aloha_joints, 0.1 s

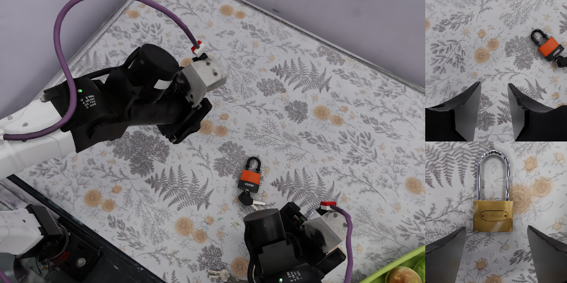R joints 48 93 51 -29 39 57, 270 -126 46, 64 -23 -73, -28 -96 6, 77. L joints -20 80 62 -29 5 4, 343 172 166, 63 -31 -72, -43 -90 1, 36. Camera 139 -6 762, 29 19 -94, 54 -84 0
[-0.347, 1.390, 1.090, -0.505, 0.085, 0.070, 0.38, 0.844, 1.623, 0.889, -0.506, 0.679, 0.995, 0.82]

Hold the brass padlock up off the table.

[-0.347, 1.390, 1.090, -0.505, 0.085, 0.070, 0.39, 0.837, 1.613, 0.890, -0.478, 0.696, 1.024, 0.83]
